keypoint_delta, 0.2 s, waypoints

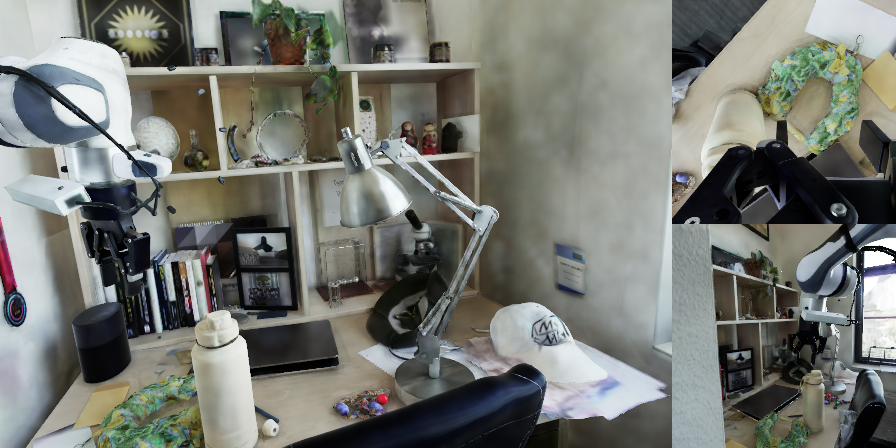R -350 187 577, -9 99 10, -85 -13 51, 58. Camera 523, -1 19 98, 100 6 0

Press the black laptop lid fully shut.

R506512551471494520539506474
